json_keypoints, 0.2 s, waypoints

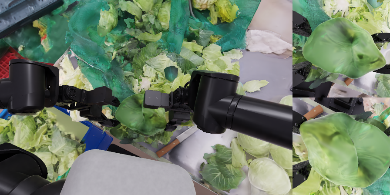R 342 2 95, -9 20 -97, 92 38 -1, 55. L 278 171 102, 23 -51 -83, -92 -40 -1, 54. Camera 162 -2 813, 30 14 -94, 43 -90 0
{"right": {"points": [353.0, -22.1, 212.2, 306.8, -12.3, 95.7, 376.5, 16.5, 94.8]}, "left": {"points": [250.3, 232.2, 200.9, 243.8, 156.0, 101.3, 311.5, 185.6, 101.7]}}

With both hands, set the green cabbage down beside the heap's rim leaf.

{"right": {"points": [349.9, -13.6, 213.8, 304.1, -1.9, 97.5, 372.1, 27.4, 97.2]}, "left": {"points": [251.6, 225.5, 201.2, 244.1, 148.3, 102.4, 312.4, 177.3, 102.4]}}
